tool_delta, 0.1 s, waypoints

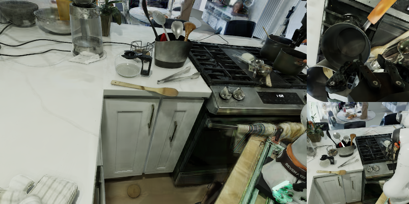R 837 248 950, 9 99 4, -88 10 -47, 45. Camera 445, 9 63 77, 99 -15 0

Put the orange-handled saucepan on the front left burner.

R502507538499499501499
